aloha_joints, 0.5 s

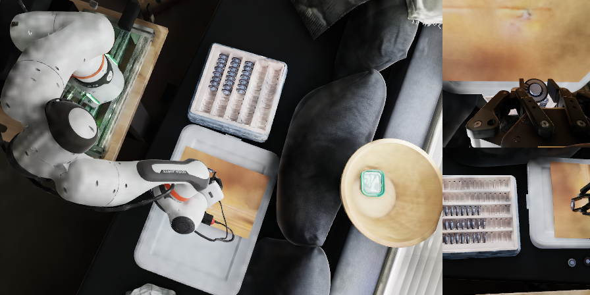R joints -71 60 35 -116 -10 143 -124, 441 -150 -126, -3 59 -81, -100 0 4, 41. Camera 553 -318 1200, -7 20 -98, 94 34 0
[-1.231, 1.053, 0.612, -2.028, -0.166, 2.497, -2.166, 0.47]

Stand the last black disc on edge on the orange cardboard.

[-1.206, 1.143, 0.612, -1.971, -0.181, 2.461, -2.197, 0.01]
